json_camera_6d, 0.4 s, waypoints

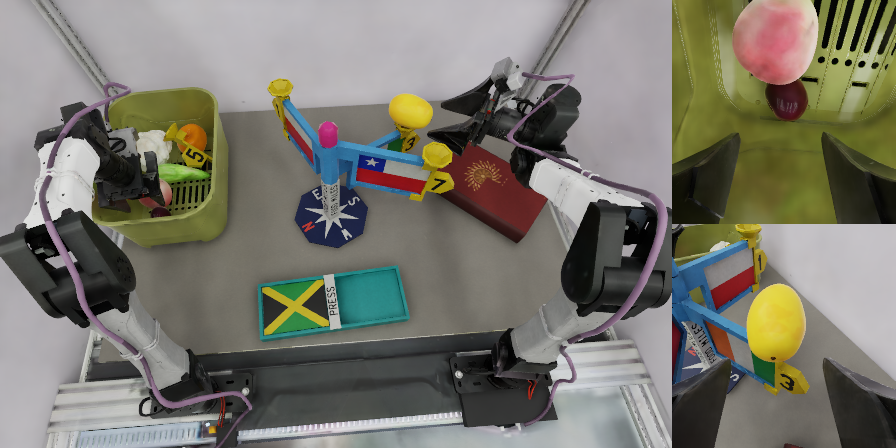R 215 -217 722, -91 -38 19, 42 -81 40, 83. L -436 -49 802, -7 19 98, 97 -20 11, 73. Camera 816, -1 -45 -89
{"right": {"position": [0.215, -0.217, 0.722], "rotation": [0.001, -0.440, -0.898, 0.423, -0.813, 0.399], "gripper": 0.083}, "left": {"position": [-0.436, -0.049, 0.802], "rotation": [-0.218, -0.960, 0.176, 0.974, -0.202, 0.107], "gripper": 0.073}}

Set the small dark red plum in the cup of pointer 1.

{"right": {"position": [0.215, -0.216, 0.723], "rotation": [-0.001, -0.443, -0.896, 0.431, -0.809, 0.400], "gripper": 0.083}, "left": {"position": [-0.436, -0.029, 0.807], "rotation": [-0.253, -0.932, 0.259, 0.967, -0.240, 0.080], "gripper": 0.072}}
